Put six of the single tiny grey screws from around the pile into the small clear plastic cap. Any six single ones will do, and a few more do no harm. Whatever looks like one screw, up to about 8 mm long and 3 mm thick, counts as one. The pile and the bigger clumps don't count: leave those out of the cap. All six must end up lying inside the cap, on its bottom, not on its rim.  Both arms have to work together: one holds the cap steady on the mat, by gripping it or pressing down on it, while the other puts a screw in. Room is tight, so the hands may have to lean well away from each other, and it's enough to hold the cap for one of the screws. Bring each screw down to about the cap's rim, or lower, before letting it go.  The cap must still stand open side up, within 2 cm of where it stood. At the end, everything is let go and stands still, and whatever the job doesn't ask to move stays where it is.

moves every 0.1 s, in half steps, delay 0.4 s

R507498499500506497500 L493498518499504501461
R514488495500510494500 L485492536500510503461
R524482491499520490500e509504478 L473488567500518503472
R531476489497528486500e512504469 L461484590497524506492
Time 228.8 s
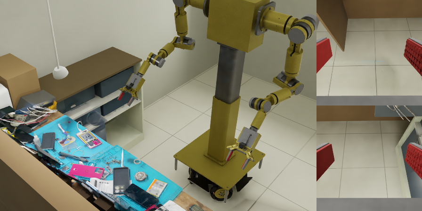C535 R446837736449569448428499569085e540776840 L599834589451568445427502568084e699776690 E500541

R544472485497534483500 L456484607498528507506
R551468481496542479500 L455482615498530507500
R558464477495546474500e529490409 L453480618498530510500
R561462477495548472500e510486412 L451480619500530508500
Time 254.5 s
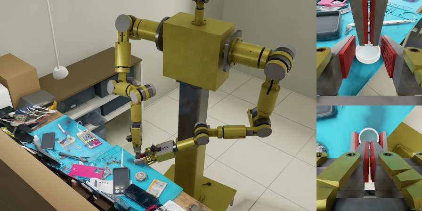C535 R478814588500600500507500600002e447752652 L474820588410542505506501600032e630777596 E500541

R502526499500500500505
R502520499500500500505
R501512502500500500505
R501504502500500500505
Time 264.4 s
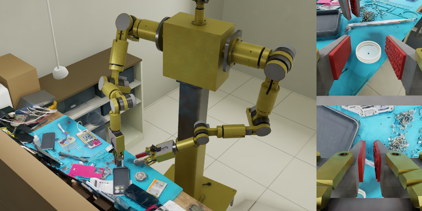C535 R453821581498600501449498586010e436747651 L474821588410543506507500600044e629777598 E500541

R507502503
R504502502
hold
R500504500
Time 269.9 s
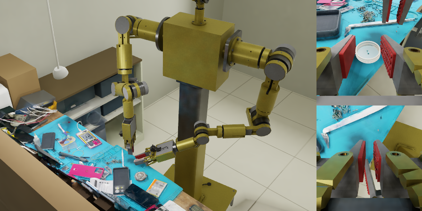C535 R467816598501600500530499595010e449761662 L474820588410543506506500600032e629777598 E500541

R499504503
hold
hold
hold
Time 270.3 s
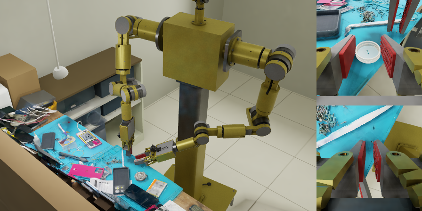C535 R466821600500600501533499594010e446762665 L474820588410543506506500600032e629777598 E500541

R501506502
R502512503
R500510504
R499508503
R500506500
hold
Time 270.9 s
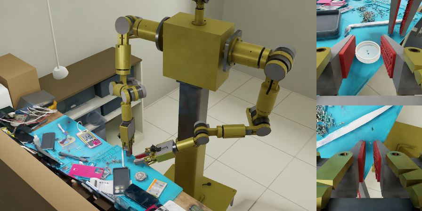C535 R466822600500600501533499594010e446763666 L474820588410543506506500600032e629777598 E500541

hold
hold
hold
hold
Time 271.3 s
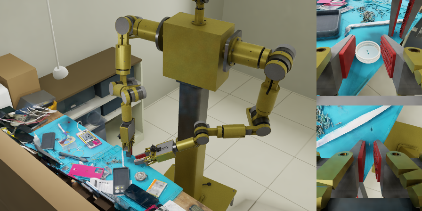C535 R466823600500600501533499594010e446763667 L474820588410543506506500600032e629777598 E500541

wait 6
R500500500500500500495
R500500500500500500495
hold
R500502500500500500506
R500500500500500500505
R500500500500500500505
R500486500500500500505
R500468500500500500505
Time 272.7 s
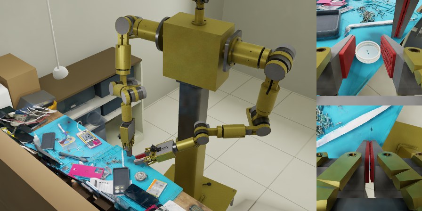C535 R466823600500600501533499594000e446763667 L474820588410543506506500600032e629777598 E500541

R507472489500500500505
R515484479500500500505
R511492488500500500505
R503498498500500500505
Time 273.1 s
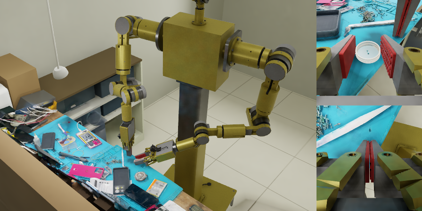C535 R466821601500600501532499595000e447763666 L474820588410543506506500600032e629777598 E500541

R500500500500500500505
R500500500500500500505
R493502507499500498511
R485506517499500498511
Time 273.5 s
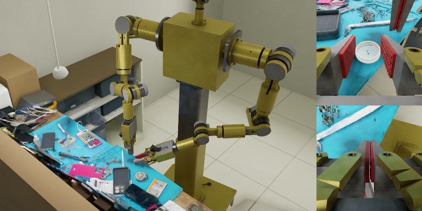C535 R468818598500600501532499595000e448761663 L474820588410543506506500600032e629777598 E500541

R489514512500500500508
R494522506
R499514503
hold
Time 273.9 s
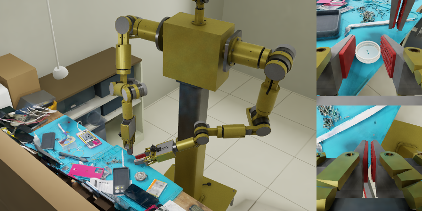C535 R466819600501600500532499595009e447762664 L474820588410543506506500600032e629777598 E500541

hold
hold
R500504500
R501510502
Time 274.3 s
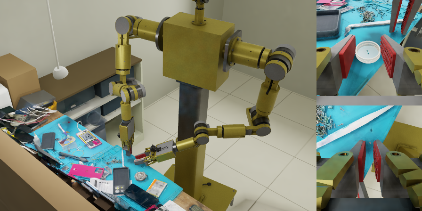C535 R465821601501600501532499595010e446763666 L474820588410543506506500600032e629777598 E500541

R501510502
R499508503
R500504500
R500504500
hold
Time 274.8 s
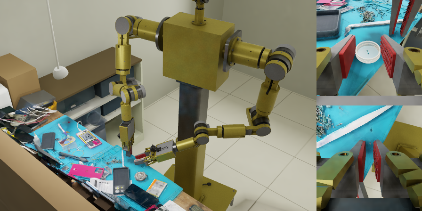C535 R466822601501600501533499594010e446763667 L474820588410543506506500600032e629777598 E500541

hold
hold
hold
R500500500
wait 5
R500500500500500500496
hold
hold
R500500500500500500505
R500500500500500500505
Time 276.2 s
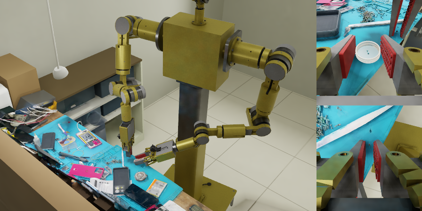C535 R466823601501600501533499594010e446763667 L474820588410543506507500600032e629777598 E500541

R500500500500500500505
R500484500500500500505
R502468499500500500505
R510476489500500500505
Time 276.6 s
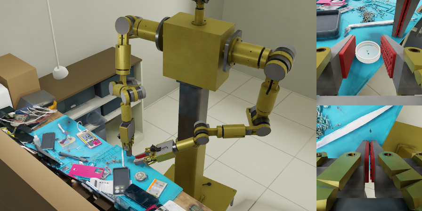C535 R466823601501600501533499594001e446763667 L474820588410543506507500600032e629777598 E500541

R513486480500500500505
R509492487500500500505
R502496496500500500505
R500500500500500500505
R500500500500500500505
